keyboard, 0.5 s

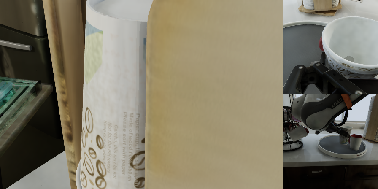R 130 334 732, -28 46 -84, -95 0 31, 80. Camera 483, 0 53 85, 100 0 0

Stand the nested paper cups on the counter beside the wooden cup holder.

> a5 r53 s6 q1 x1
